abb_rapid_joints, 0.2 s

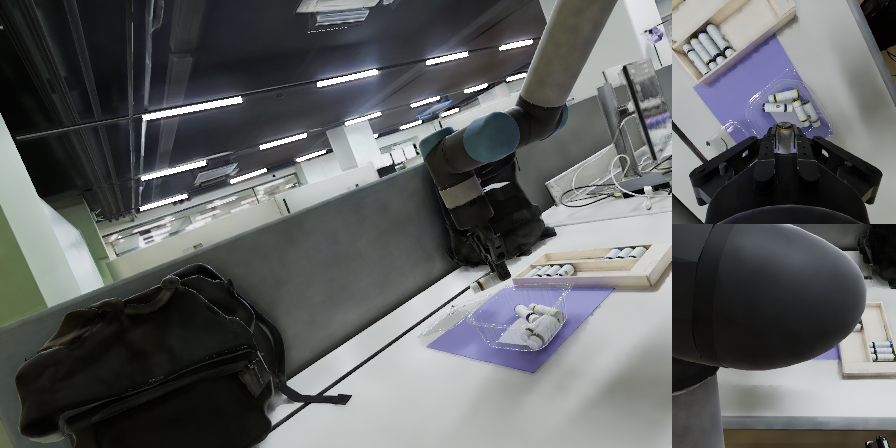R joints -193 -70 111 -128 -94 112, 543 -2 134, -6 -6 -100, -83 56 2, 22. Camera 71 598 381, 86 -51 -5, -49 -79 -37
MoveAbsJ [-192.6,-69.9,111.1,-128.5,-94.0,111.6], vmax, fine, tool0;
g_MoveTo 21.5;

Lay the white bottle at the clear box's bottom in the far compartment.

MoveAbsJ [-192.5,-70.2,110.6,-127.7,-94.1,107.1], vmax, fine, tool0;
g_MoveTo 0.1;
